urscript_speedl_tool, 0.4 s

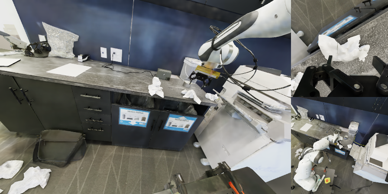R 450 261 675, 3 99 13, -85 -5 53, 88. Camera 380, 10 53 84, 98 -18 0

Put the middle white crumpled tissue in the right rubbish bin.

speedl(in_tool([-0.022, -0.001, 0.010, -0.01, -0.01, 0.02]), a=5)
rq_move(0)
